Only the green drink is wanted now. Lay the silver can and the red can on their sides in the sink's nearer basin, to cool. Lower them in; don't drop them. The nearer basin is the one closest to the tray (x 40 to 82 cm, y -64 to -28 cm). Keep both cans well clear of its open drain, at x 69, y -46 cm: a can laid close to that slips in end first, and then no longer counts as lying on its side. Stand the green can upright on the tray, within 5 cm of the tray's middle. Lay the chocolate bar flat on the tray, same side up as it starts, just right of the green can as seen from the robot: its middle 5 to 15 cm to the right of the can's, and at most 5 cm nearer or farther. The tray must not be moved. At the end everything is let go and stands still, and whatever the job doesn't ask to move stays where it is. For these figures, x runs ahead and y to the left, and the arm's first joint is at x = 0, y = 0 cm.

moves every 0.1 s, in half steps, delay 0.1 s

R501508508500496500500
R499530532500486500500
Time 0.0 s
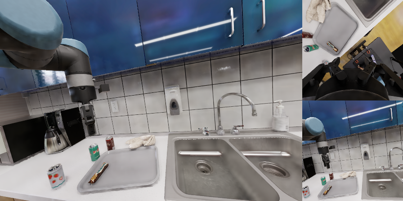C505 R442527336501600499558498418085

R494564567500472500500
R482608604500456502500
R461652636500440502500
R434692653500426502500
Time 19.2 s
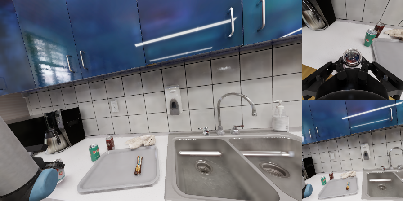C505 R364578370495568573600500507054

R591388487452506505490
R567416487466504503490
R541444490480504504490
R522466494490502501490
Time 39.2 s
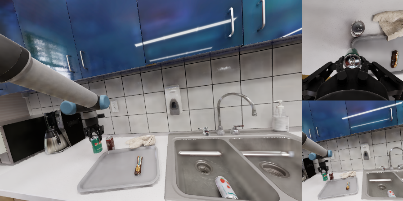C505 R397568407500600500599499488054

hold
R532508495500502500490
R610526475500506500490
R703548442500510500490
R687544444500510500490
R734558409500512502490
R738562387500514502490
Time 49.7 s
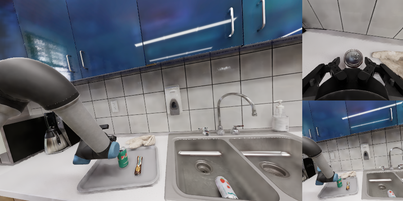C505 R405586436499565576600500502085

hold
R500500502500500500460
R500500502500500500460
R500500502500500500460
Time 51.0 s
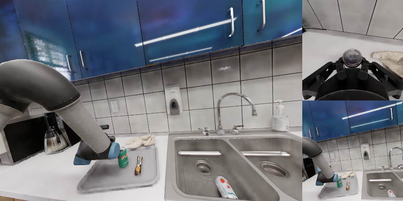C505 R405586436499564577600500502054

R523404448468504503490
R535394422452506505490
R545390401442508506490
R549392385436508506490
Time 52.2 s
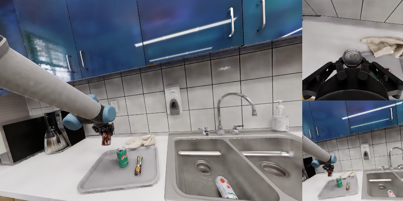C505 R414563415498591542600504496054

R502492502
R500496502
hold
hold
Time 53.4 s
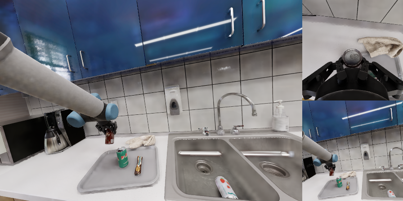C505 R419563416501591541600502494054

R750560508445520487490
R703550500455516490490
R726552484449516491490
R748552464443516493490
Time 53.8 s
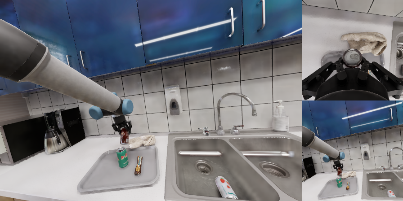C505 R447569419509597521599494486054

R700542465453512496490
R730544444446512499490
R749544418438512504490
R700536428450510505490
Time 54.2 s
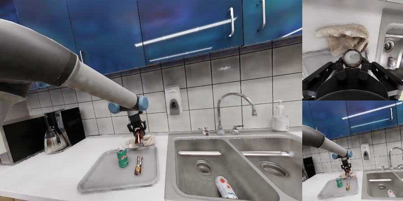C505 R474574415512599500598488482054

R722536402443510510490
R731532379439510514490
R685526398451508513490
R697524374447508517490
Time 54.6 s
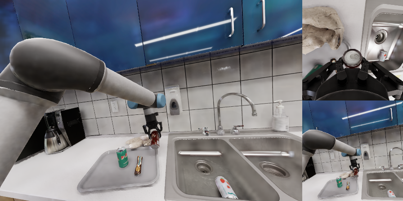C505 R501578405509597476597486480054

R697520358446506521490
R703516338444506525490
R658512368456504522490
R648510363458504524490
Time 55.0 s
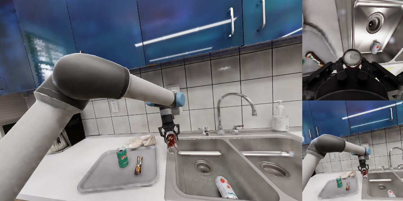C505 R524580389501590456597489480054

R632506367462504524490
R622504370464502526490
R605504381468502523490
R577504406476502520490
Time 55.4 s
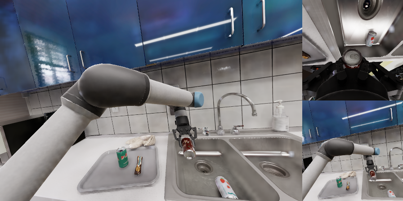C505 R540580375493582444598494479054

R550504437483502514490
R528506461491500509490
R514506479495500507490
R505506487
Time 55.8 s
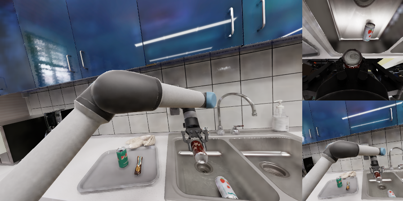C505 R549579365487576436598499479054

R501506494
R500506496
R500506496
R500504498
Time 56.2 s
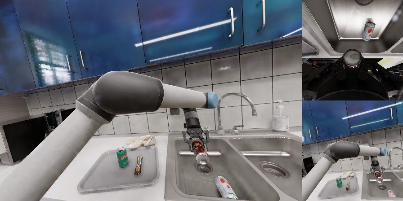C505 R549580364486575436598500479054

hold
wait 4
R502526502
R507594505
R509682507
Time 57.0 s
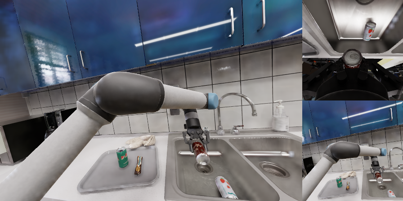C505 R550581364486575435598501479054

R504758504
R502724502
R493732495
R487692491
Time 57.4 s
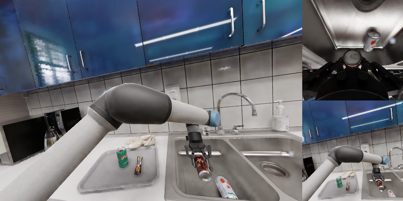C505 R551605365486575436598500479054

R487640491
R489592493
R491550495
R494526497
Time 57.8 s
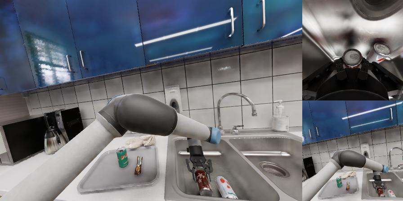C505 R550623364486575436598500479054

R496514496
R496508498
R496506498
hold
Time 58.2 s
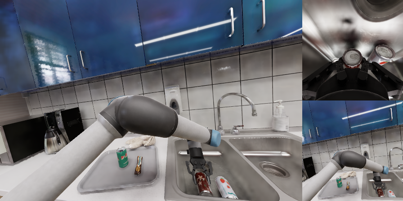C505 R550625364486575436598500479054

hold
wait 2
R500506502
R502514502
R502522502
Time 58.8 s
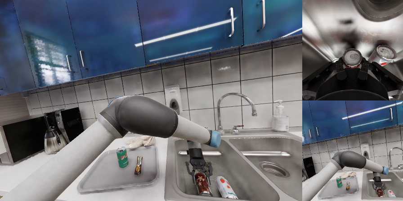C505 R549626364486575435598500479054

R502528502500500498490
R502522502502500498522
R502514502502500498522
R502508502502500498522
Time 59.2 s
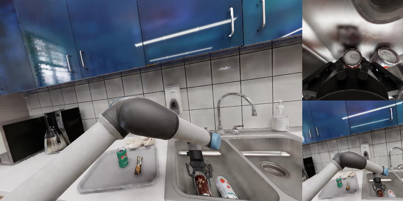C505 R549629364486575435598500479054

R502504502500500498522
R502502502500500500518
hold
hold
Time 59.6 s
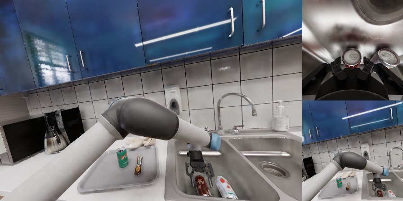C505 R549630364486575436598500479076

hold
hold
hold
hold
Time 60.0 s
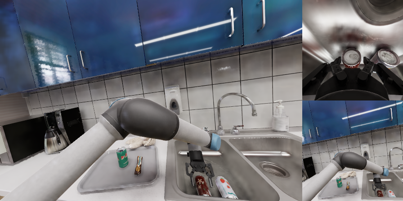C505 R549630364486575436598500479076

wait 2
R500472498
R500444498
R498400498516500496500
R498364500533500493500
R494338499549500489500
R492322497559500486500
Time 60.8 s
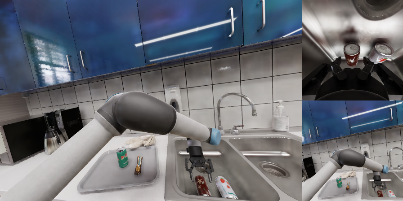C505 R549621364487579440598500479076

R492358497547500487506
R487354493549500487506
R483350490551500487506
R476336484541500490507
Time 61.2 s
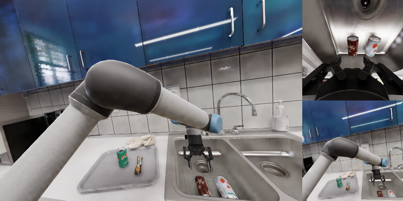C505 R548604364490589456598500479076

R470324479529500493500
R474362482518500494500
R466360477510500497500
R459358472
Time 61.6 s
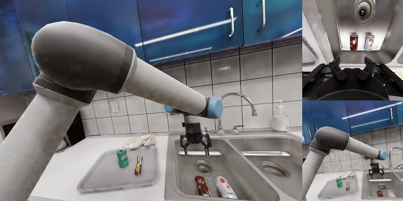C505 R545584362494595471598500479083

R465386475
R474416480
R485448487
R491472491
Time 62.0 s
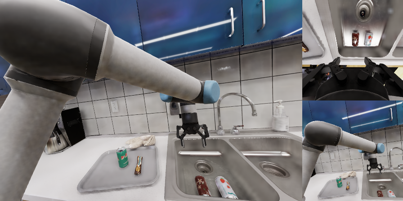C505 R542571360494596472598500479083

R495484494
R498492496
hold
hold
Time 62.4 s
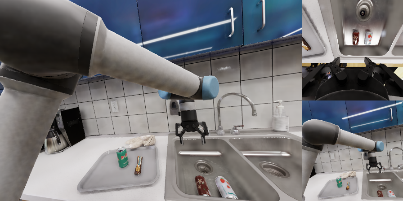C505 R541568359494596473598500479083

hold
R502504502
R502504502
hold
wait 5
